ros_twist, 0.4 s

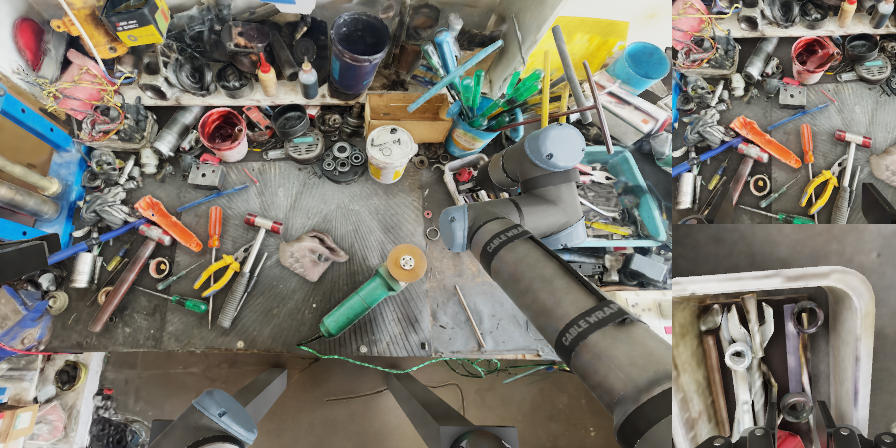R 609 -330 41, 18 5 -98, -28 96 -1, 30. L 376 362 428, 49 -1 -87, 0 -100 1, 88. Camera 294 -10 795, 28 1 -96, 2 -100 -1

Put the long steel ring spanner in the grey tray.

right_twist: {linear: {x: -0.022, y: -0.003, z: 0.045}, angular: {x: 0.00, y: -0.10, z: 0.00}}
right_gripper: {position: 0.024}
left_twist: {linear: {x: 0.000, y: 0.000, z: 0.000}, angular: {x: 0.00, y: 0.00, z: 0.00}}
left_gripper: {position: 0.088}
